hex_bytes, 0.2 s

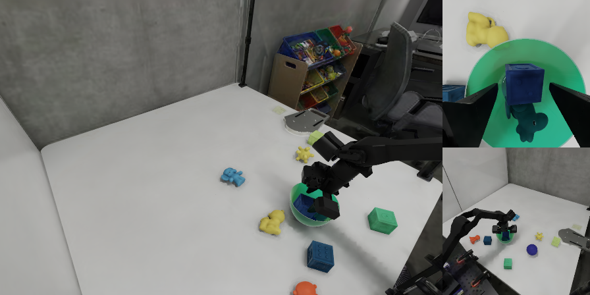R 298 564 411, -29 95 7, 26 0 97, 71. Camera 644, 2 65 76, 100 -3 0

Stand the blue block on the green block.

7F68078398008008002BA
